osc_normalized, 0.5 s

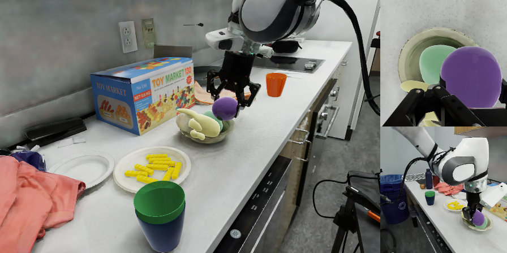R 547 -164 81, 21 -2 -98, -97 10 -21, 61. Camera 377 459 361, 37 -81 -45, -92 -39 -4

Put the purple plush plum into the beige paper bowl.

[0.036, 0.013, -0.073, 0.004, -0.004, -0.006, 0.51]
